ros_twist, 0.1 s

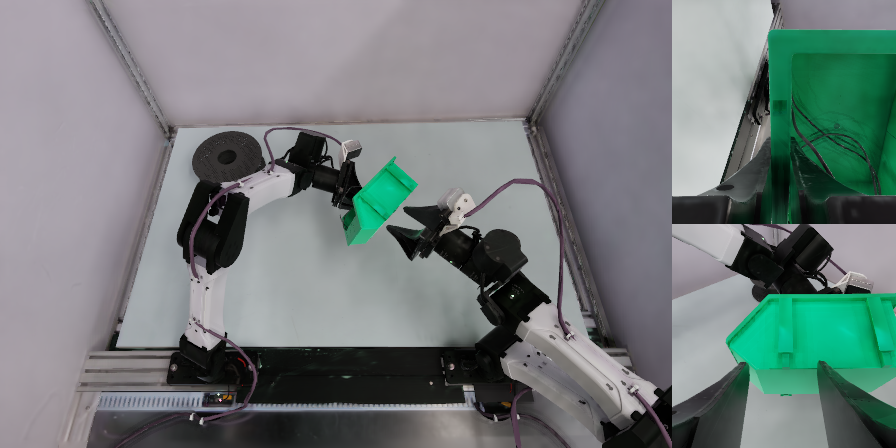R 219 -103 297, 66 75 10, 75 -66 0, 50. L 334 -49 169, -20 -95 -23, -15 -20 97, 9. Camera -183 -6 965, 51 4 -86, 0 -100 -4

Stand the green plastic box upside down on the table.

right_twist: {linear: {x: 0.056, y: 0.049, z: 0.006}, angular: {x: 0.05, y: 0.00, z: 0.01}}
right_gripper: {position: 0.049}
left_twist: {linear: {x: 0.000, y: 0.000, z: 0.000}, angular: {x: 0.00, y: 0.00, z: 0.00}}
left_gripper: {position: 0.000}
